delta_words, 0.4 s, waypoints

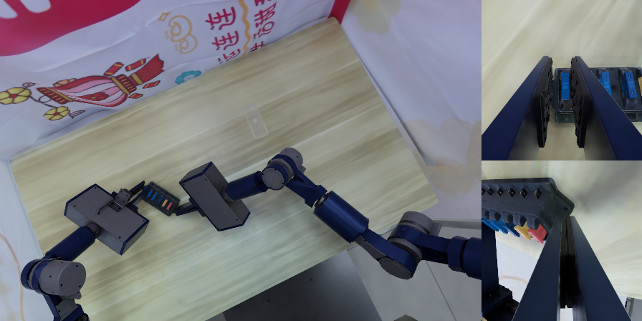R -143 830 4, -71 68 -21, 57 38 -73, 0. L -239 822 56, 36 76 54, 84 0 -55, 12. Camera 868, 1 99 16, 100 -1 0

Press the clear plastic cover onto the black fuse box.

R right 79 up 28 away 59 tipaway 24 ccw 8 tipright 5 open 42 L up 18 away 1 tipaway 0 close 4
